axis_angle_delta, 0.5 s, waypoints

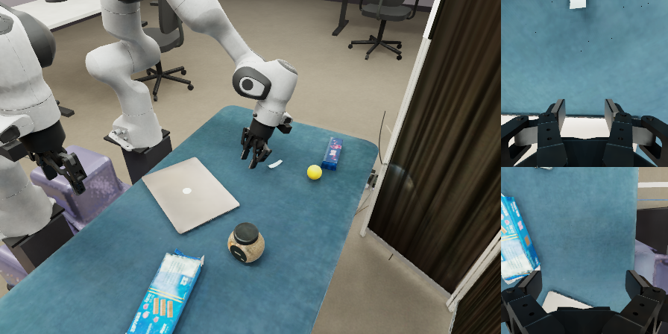R 333 -242 302, 0 1 -100, -100 0 0, 85. L 490 251 91, -24 -26 -94, 88 -46 -9, 42. Camera 937 -493 782, -39 66 -64, 86 51 0

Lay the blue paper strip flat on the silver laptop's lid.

left position: 3.6 9.6 -2.2; rotation: 0.68 -0.48 0.55 24.7; gripper: 4.2
